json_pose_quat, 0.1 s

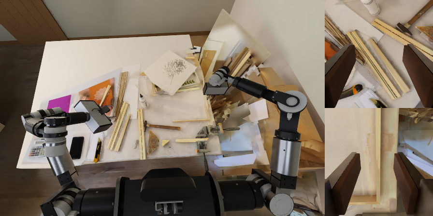R 599 -353 108, 0 0 -100, -4 -100 0, 29. L 384 262 372, 45 -26 -85, -76 -61 -22, 41. Camera 61 6 1038, 46 -1 -89, -5 -100 -2
{"right": {"position": [0.599, -0.353, 0.108], "rotation": [0.001, -1.000, 0.020, 0.000], "gripper": 0.029}, "left": {"position": [0.384, 0.262, 0.372], "rotation": [0.010, 0.855, -0.441, 0.271], "gripper": 0.041}}

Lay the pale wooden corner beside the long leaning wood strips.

{"done": true}
